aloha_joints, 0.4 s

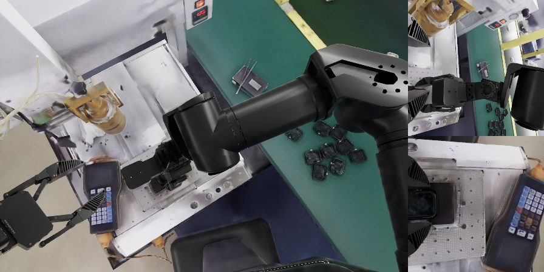R joints -92 -11 99 -108 -64 60 21, 308 125 33, -10 33 -94, 95 30 1, 49. L joints 37 51 65 -154 47 47 -59, 302 232 260, 45 -71 -54, -89 -39 -22, 59. Camera 208 38 754, 25 -6 -97, -23 -97 0
[0.643, 0.887, 1.138, -2.697, 0.817, 0.824, -1.037, 0.63, -1.601, -0.197, 1.729, -1.891, -1.117, 1.045, 0.373, 0.52]

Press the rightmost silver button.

[0.643, 0.887, 1.138, -2.697, 0.817, 0.824, -1.037, 0.64, -1.643, -0.208, 1.691, -1.917, -1.161, 1.077, 0.382, 0.54]
